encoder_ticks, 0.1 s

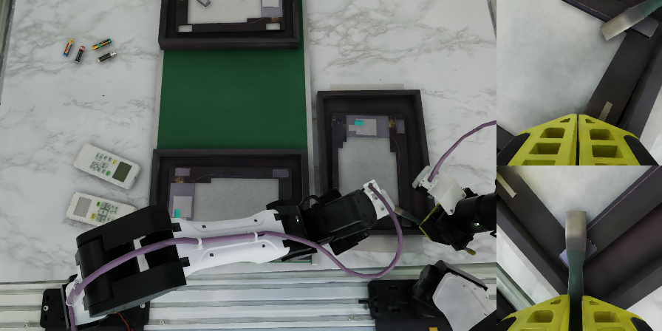R joints -28 66 36 -69 -20 -75, 131 -314 55, 4 36 -93, 69 -69 -23, 8. L joints -74 118 74 -6 -6 -7, 155 -189 35, 28 -59 -76, -91 -42 0, 0. Camera -1 -2 856, 30 2 -95, -2 -100 -3
1727,2794,2456,1263,1824,1198,8,1211,3391,2886,1985,1974,1969,0

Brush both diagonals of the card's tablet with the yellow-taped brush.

1692,2771,2450,1189,1873,1152,0,1212,3410,2882,1965,1982,1970,0
